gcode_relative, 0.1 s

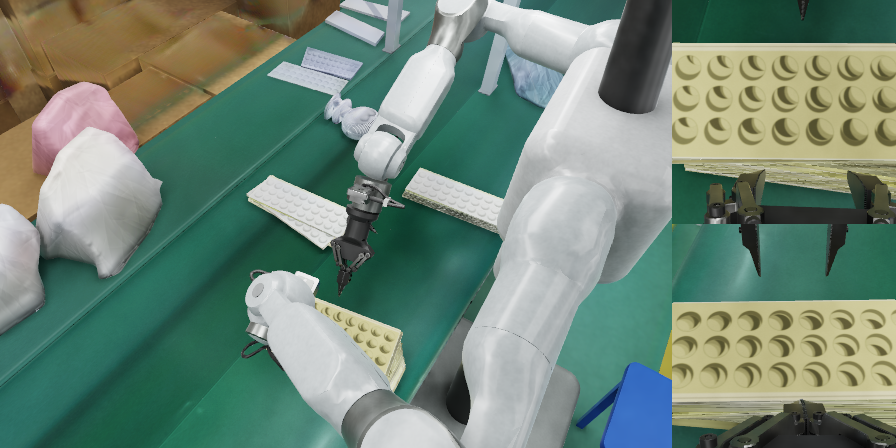R 327 199 132, -10 62 -78, 99 16 0, 0. L 304 333 136, 4 -31 -95, -99 -15 0, 63. Camera 32 686 1031, 34 -55 -76, -85 -53 0

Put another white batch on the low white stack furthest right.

T1 G91 G1 X2.0 Y-3.5 Z0.3
T2 G91 G1 X2.6 Y-2.7 Z-0.3 A0.0 B0.0 C0.0 S62.5
